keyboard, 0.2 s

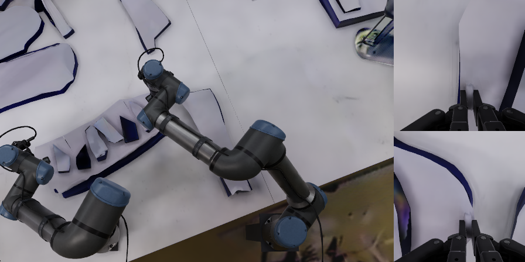R -163 1543 593, 0 100 0, 81 0 59, 8. L -661 1542 263, 0 100 0, 85 1 53, 9. Camera 1657, 0 96 27, 100 0 0

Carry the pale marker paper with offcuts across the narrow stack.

R> r12 x8 L> d1 r11 w1 x9
